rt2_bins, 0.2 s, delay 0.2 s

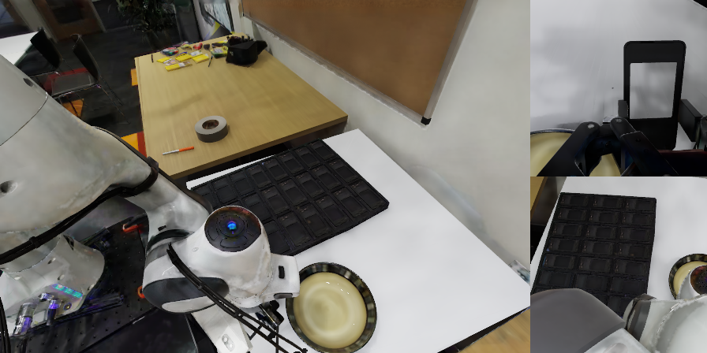R 335 -301 80, -2 1 -100, -23 97 1, 51. Camera 304 -496 696, 31 63 -71, 85 -52 -10

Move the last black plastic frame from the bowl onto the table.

0 116 135 121 129 128 156 152
